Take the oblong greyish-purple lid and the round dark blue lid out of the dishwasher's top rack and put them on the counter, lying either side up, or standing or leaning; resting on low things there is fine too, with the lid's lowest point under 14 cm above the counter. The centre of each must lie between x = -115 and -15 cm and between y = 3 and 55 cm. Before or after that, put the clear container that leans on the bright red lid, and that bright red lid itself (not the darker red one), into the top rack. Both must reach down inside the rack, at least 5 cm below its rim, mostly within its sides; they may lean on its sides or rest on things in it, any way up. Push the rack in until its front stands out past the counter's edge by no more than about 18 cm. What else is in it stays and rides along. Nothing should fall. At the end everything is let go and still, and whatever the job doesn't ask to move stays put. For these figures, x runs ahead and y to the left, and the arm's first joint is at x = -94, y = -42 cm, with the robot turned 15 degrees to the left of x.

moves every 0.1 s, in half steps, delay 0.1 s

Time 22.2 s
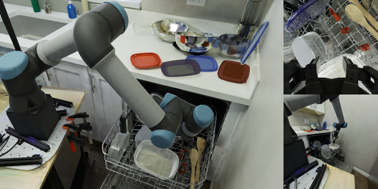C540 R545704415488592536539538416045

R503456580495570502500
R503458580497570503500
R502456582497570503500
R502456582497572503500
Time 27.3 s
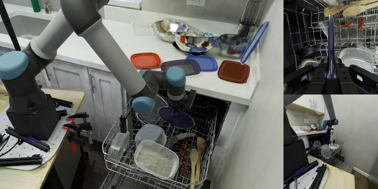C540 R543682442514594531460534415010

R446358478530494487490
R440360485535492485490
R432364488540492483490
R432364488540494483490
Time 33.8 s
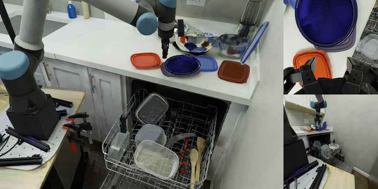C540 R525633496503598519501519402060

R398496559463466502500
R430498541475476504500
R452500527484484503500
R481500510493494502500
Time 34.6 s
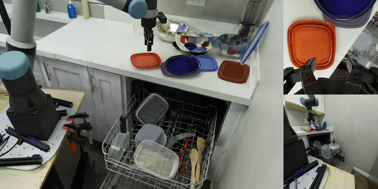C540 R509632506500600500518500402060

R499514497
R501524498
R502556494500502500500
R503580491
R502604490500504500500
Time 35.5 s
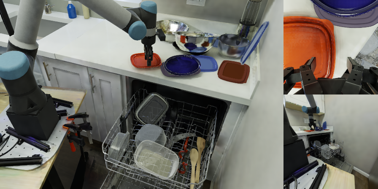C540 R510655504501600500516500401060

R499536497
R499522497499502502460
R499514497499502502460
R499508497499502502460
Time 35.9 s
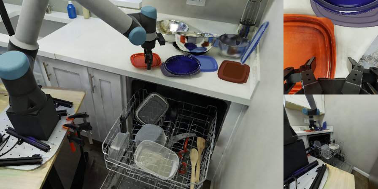C540 R509659504500600500516500401045

R501506498500500500460
R501504498500500500470
R500502500500500500480
R498502499499500502482
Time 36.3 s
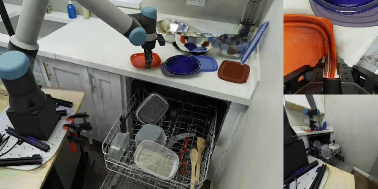C540 R510660504500600500516500401018

R500502500499500502482
R498488499500500500482
R499474497
R498434493
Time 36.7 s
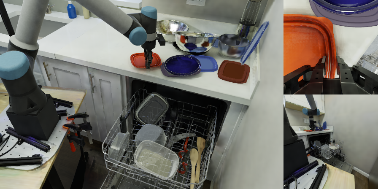C540 R509658504500600500516500401018

R500404489
R505400462500504500490
R510416436499510497490
R520456390499516497490
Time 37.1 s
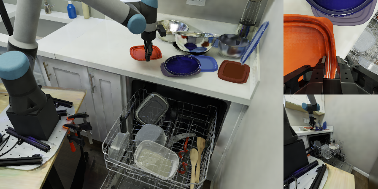C540 R510643497499600500513500401018

R523482366497518497490
R527506344497520497490
R527508344498522495490
R527510344499522496490
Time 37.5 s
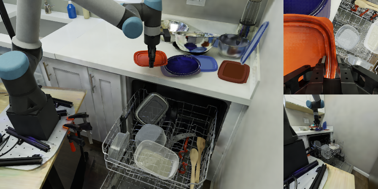C540 R514642471501600498500498400018

R527510344499522497490
R525510343497522497490
R525512343497522497490
R530524347497522497490
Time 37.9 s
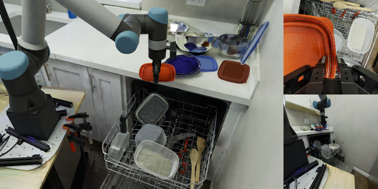C540 R519645442503600496486497401018

R536536352497522497490
R548570383497522497490
R557598412497520497490
R565626462499518497490
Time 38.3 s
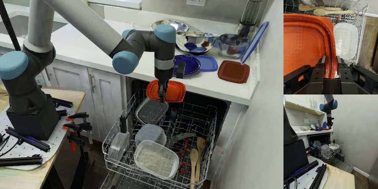C540 R527656420503600494472495404018

R567636490499514497490
R567642520499512497490
R566642528498510499490
R565638543498506499490
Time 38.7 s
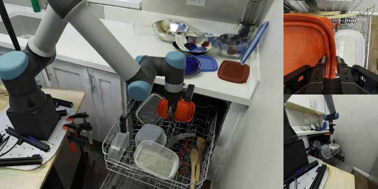C540 R539682421504600493464495407018

R565636551500504500490
R557620555
R551606554
R534570540
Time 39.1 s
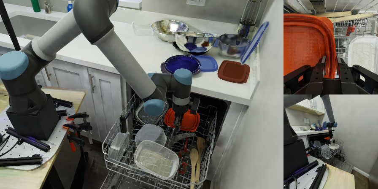C540 R549705430504600493463495407018

R524548528
R510518512
R506508506
hold
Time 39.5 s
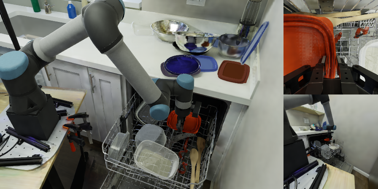C540 R552711433504600493463495407018

R503498503
hold
hold
hold
hold
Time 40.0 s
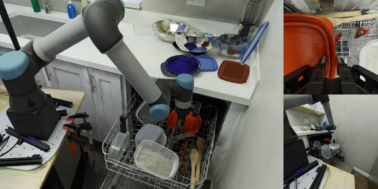C540 R552711433504600493463495407018

R502510505
R505522510
R509552522
R512572532
R511580529
R506572519
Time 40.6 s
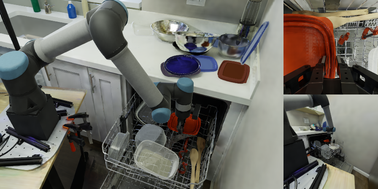C540 R554722438504600493463495407018

R502556507
R499544504
R498524499498500499522
R498514499498500499522
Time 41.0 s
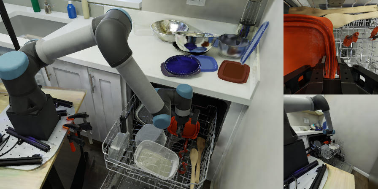C540 R555730439504600493463495407018

R500504500500500500522
R497504501502500501515
R497504501
R496504501
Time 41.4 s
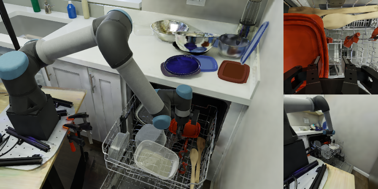C540 R555730439505600493463495407040

hold
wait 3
R499486497
R498472495
R495438485
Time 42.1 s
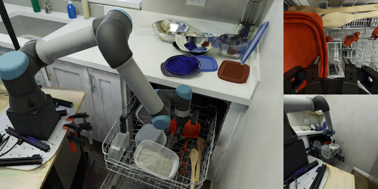C540 R554728439504600493463495407040

R492412476
R476414442
R464432417504500499500
R446462383506500500460
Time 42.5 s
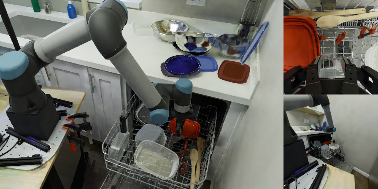C540 R549716430504600493463495407040

R441474368508500501460
R436486358506500500461
R436486358507500498475
R436486358507500498490
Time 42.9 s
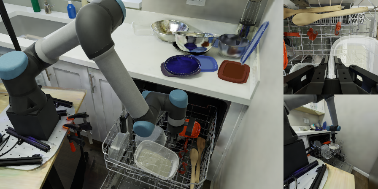C540 R537714405503600498463500407001

R434486357507500498500
R436484358506500500500
R436486358506500500500
R446504379506500500499
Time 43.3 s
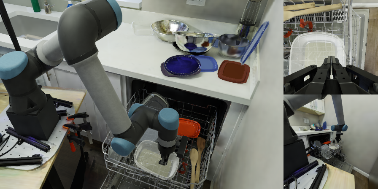C540 R525713380502600503463504407001

R452526398506500500499
R472560441
R487582470
R501574498
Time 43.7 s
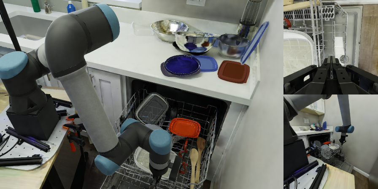C540 R519722367502600506462506408001

R503552503
R505522504
R504510501
R504498499
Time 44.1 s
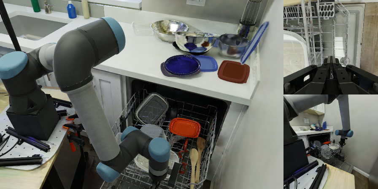C540 R519729367502600506463506407001

R504498499
hold
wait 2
R504500508
R507500517
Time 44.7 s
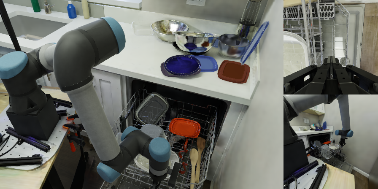C540 R519729367502600506463506408001

R511500527
R513500534
R520500552
R526500569
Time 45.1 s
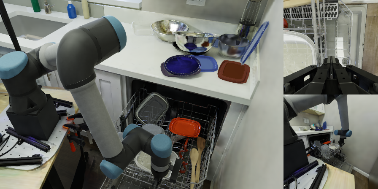C540 R522728373502600506462506408001

R533500586
R535500591
R538500596
R538502596
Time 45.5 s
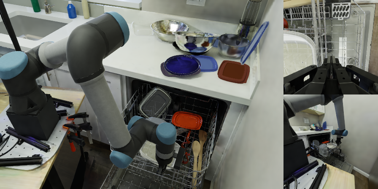C540 R528728389502600506462506408001

R538502596
R536502596
R536502596
R536502596
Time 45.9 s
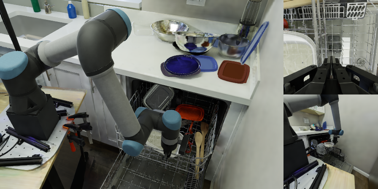C540 R535728406503600506462506408001

R536502596
R536502596
R534502593
R533502591
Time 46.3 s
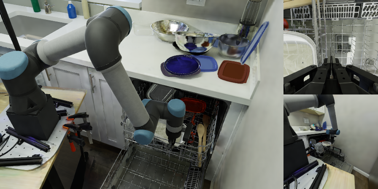C540 R542728423503600506462506408001

R524502568
R515502548
R505502521
R501502509
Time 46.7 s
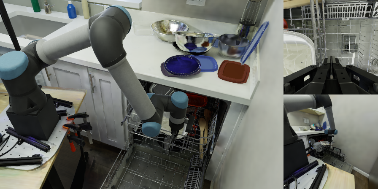C540 R546728433503600506463506408001

hold
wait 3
R493498489
R489494477
R481468453
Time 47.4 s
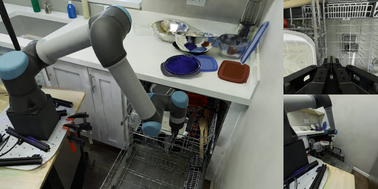C540 R544728432502600506462506408001

R476442436
R478412437501500498540
R486398450501500498540
R494414470501500498540
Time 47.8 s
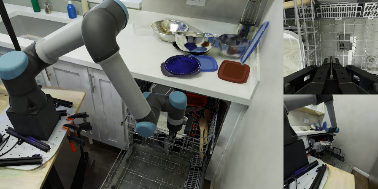C540 R540716422502600507462507408013

R497440480500500500540
R500472489498500499540
R500484494498500499540
R501492496499500497536
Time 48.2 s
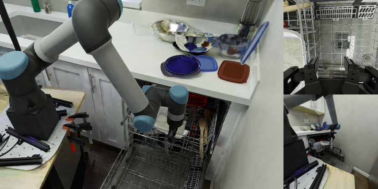C540 R540710420502600506462506408061

R501492496501500498524
R503492497501500498512
R503494499
R503496499
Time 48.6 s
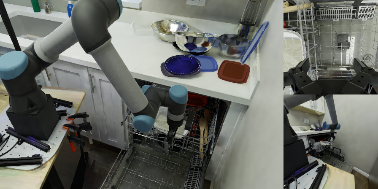C540 R540709419502600507463507408085

hold
hold
hold
hold
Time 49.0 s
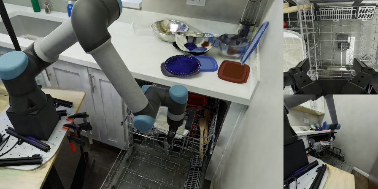C540 R540709419502600507463507408085

hold
hold
hold
hold
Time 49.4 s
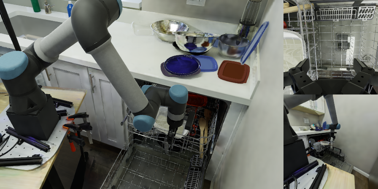C540 R540709419502600507463507408085

hold
hold
hold
hold
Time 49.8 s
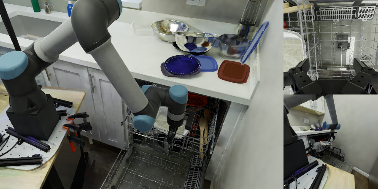C540 R540709419502600507463507408085

done
